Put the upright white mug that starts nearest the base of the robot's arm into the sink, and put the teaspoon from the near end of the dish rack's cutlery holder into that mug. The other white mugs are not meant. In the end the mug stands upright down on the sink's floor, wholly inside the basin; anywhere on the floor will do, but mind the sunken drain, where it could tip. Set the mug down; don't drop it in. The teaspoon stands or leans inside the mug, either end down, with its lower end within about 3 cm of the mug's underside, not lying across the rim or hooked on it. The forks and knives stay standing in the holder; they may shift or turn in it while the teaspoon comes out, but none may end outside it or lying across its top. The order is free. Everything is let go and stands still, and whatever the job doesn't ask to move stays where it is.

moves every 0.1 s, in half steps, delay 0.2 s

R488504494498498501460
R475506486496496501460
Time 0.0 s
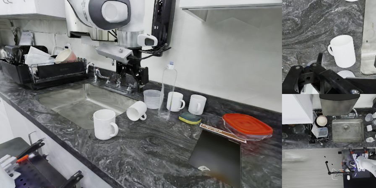C522 R496555386506598518425493566083e407446305

R438514468490492503463
R405518450485488503472
R377524435481486504482
R365526425480486502491
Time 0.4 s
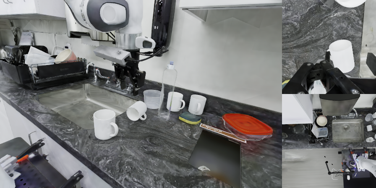C522 R492558384504599515424493564057e406446304

R379528427483488500500
R398528433484488499500
R429522445489492498500
R452516458492496499500
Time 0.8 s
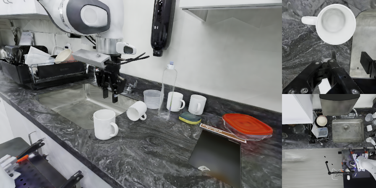C522 R474564376499600505419497558043e399447297

R475504471493498497500
R489498481
R496492488
R499492488
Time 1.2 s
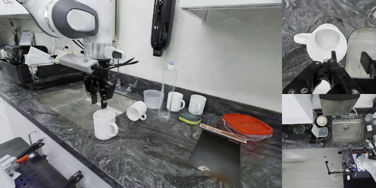C522 R467568372498600501416498555043e395449293

R499490488
R499490488
R500492490
R501494492
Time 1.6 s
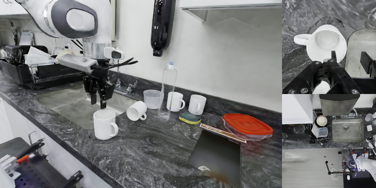C522 R466567371499600500416499555043e395449293

R501498494
hold
hold
hold
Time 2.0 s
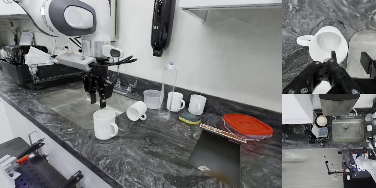C522 R466566370500600499417500555043e393449292

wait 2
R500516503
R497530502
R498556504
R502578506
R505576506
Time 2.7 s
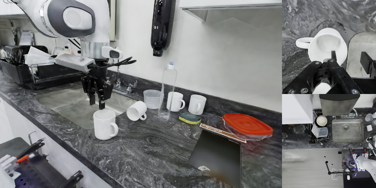C522 R465568370500600499417500555043e393449292

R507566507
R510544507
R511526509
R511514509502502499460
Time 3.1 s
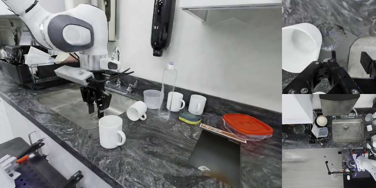C522 R464577369500600499417500555043e397448296

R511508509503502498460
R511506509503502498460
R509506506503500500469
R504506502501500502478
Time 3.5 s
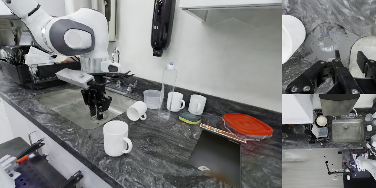C522 R465579370500600499417501556026e398447298

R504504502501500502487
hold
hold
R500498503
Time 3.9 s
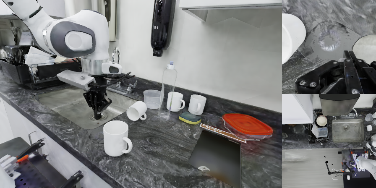C522 R466580370500600500417500556000e399447299

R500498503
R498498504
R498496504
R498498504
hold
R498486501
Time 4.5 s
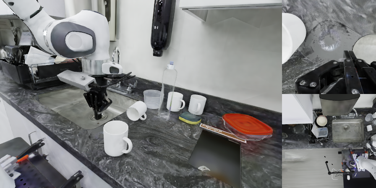C522 R466580370500600500417500556000e399447299

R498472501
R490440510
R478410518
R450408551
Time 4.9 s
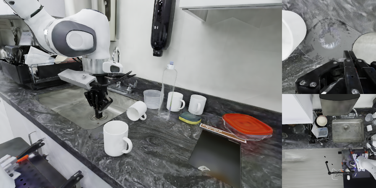C522 R467578371500600500417500555000e399447299

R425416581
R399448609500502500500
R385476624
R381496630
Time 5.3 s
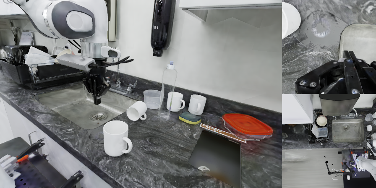C522 R462567380501600501416500554000e396448295

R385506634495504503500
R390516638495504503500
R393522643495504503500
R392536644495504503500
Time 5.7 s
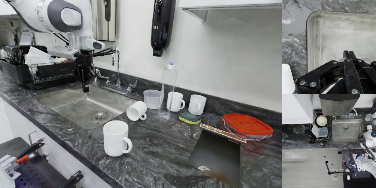C522 R444564399501600502414500552000e398447300

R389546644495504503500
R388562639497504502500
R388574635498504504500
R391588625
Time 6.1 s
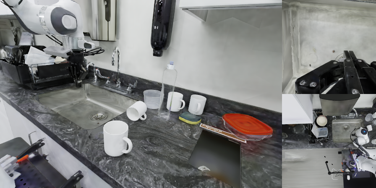C522 R428567419501600501413501550000e402446316

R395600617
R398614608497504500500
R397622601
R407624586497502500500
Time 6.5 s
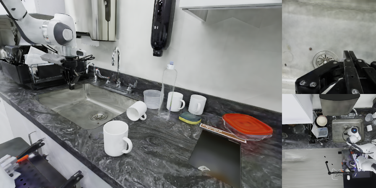C522 R411579436500600501413499550000e407450336

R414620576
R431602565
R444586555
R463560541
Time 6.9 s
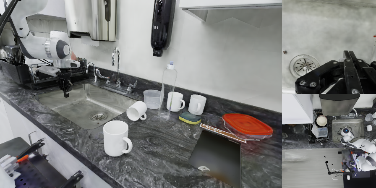C522 R397597447500600500413500548000e409459355

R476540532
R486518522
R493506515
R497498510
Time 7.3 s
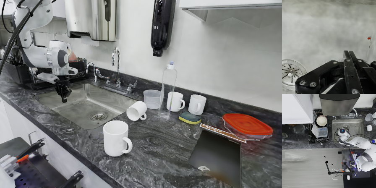C522 R391607452499600499413500548000e408466365

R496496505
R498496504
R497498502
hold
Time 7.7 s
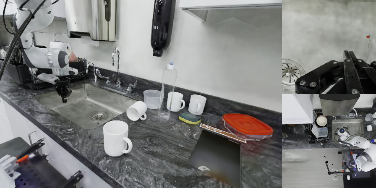C522 R390607454499600499413500549000e408467366

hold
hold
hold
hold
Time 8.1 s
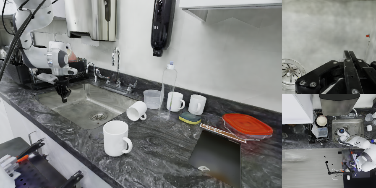C522 R390607454500600500414500550000e408467366

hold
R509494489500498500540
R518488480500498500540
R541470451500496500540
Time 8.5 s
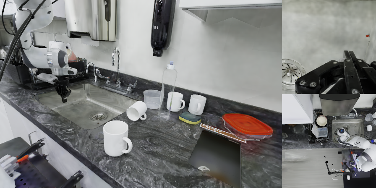C522 R390607454500600500414500550001e408466366

R564452422500496500532
R592430387500494500523
R605412361501494502515
R607402344501494504506
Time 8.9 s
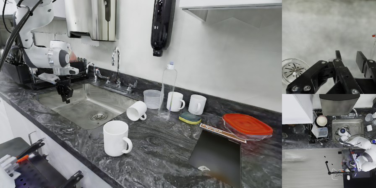C522 R395606450501600499414501550033e409464362

R604400337502494503500
R601402332502492503500
R598404328501492502500
R598406328500492500500
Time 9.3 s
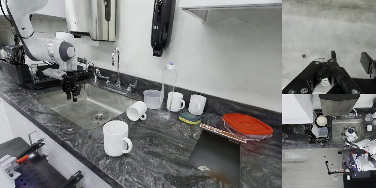C522 R413594434501600500413501549043e410453344

R600406330501494502500
R599408333501494502500
R596410335502494503500
R591412339502492503500
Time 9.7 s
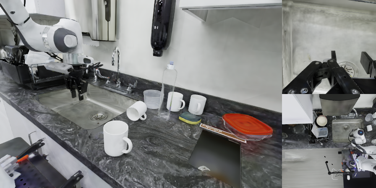C522 R430581414501600499412502547043e405447322

R589416343502492503500
R592426343502492503500
R596436342503490500500
R598462341503490500500
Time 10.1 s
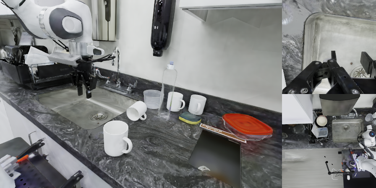C522 R447568393500600499411501546043e398447301

R598482341503490500500
R589506350501490502500
R580520361501490502500
R563524386500490503500
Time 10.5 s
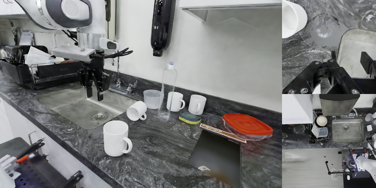C522 R465562372501600499410501545043e391450289

R552524408501492502500
R536520437503492500500
R525518455503492500500
R511516475503492500500
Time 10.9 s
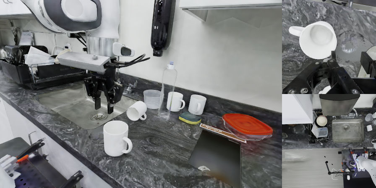C522 R476564355500600499410501543043e390451287

R504514485500494500500
R500512493500494500500
R500510493
R498510494
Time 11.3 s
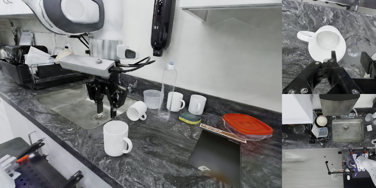C522 R478564351500600499410500543043e390451287

R499508496
R499508496
R499506496
R498504497
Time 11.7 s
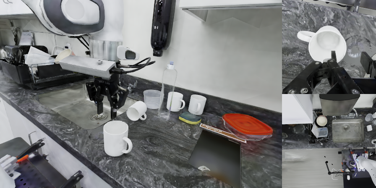C522 R479565351500600499409500541043e390451287

hold
hold
R498498504
R498498504
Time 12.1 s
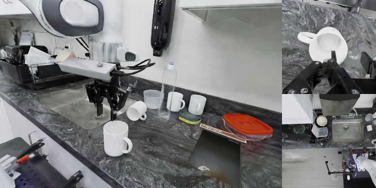C522 R479566350500600499408500540043e390451288

hold
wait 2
R498514501
R498530501
R498558501
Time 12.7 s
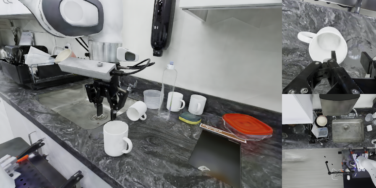C522 R479566350500600499408501540043e390451288

R498580501
R499576498
R500564497
R505540497
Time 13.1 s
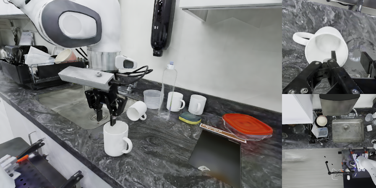C522 R478573351501600500408501540043e392450291

R506520498
R506508498
R504502499
R504502499
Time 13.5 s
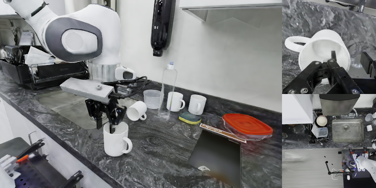C522 R478579351500600499408501540043e397448295

R504502499
hold
hold
hold
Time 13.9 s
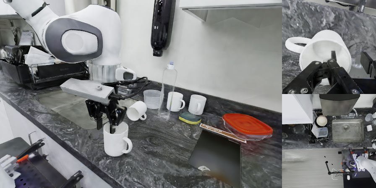C522 R478579350500600500409500541043e397448295

hold
hold
hold
R504498499
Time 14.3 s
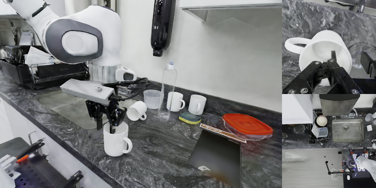C522 R478580350500600500409500541043e397448295

R503498498
hold
hold
hold
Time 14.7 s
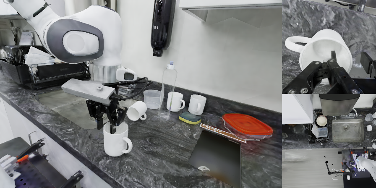C522 R478579351500600500409500541043e398448295

hold
R499498498500500500460
R499498498500500500460
R499498498500500500460
R499498498500500500469
R499498498500500500478
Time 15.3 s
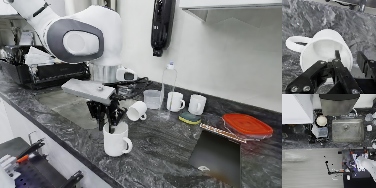C522 R478579351500600500409500540026e398448295

R499498498500500500487
R497500500500500500493
R497500500500500500493
R497500500500500500493
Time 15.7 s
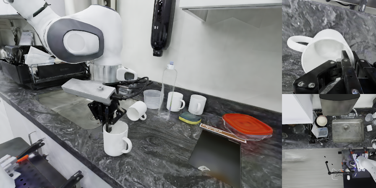C522 R479579350500600500408500540007e398448295

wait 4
R497486500
R497472500
R487436512
R479404525
R454402570
R432412611505504497494
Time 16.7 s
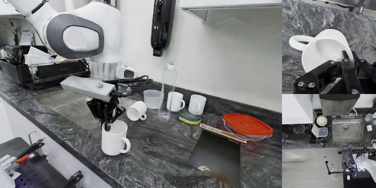C522 R478576350499600498408500540006e396449293

R405444642506504498494
R390470655504504499494
R388486659
R389492661501506502494
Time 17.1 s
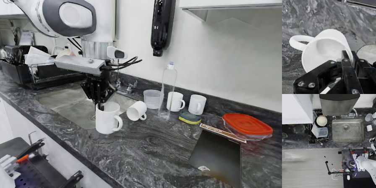C522 R468566364501600499408501538006e391451288

R394496665501506502494
R399500671501506502494
R397506675502506503494
R395510679501506504494
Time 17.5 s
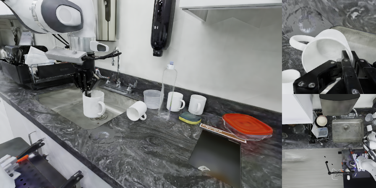C522 R450565385501600499407502538006e394449292

R392520679501508504494
R389530678501508504494
R383548673502506506494
R379564668502506506494
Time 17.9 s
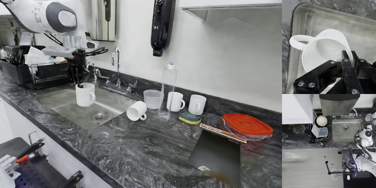C522 R434566406503600499407503538006e399447306

R379582658502506506494
R381596650501506504494
R385612639501506504494
R387624630501506504494
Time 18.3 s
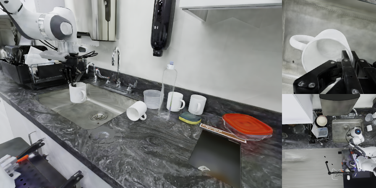C522 R417574427502600500408502538006e404448326

R394628616501506504494
R400630601501506504494
R416614585501506504494
R429598573502506503494
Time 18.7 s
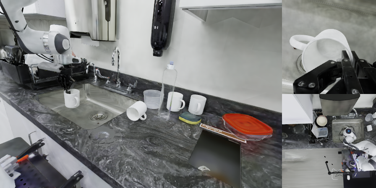C522 R401591442501600499408502538006e408454347

R450570561503506500494
R466546549503506500494
R478524538
R487510529
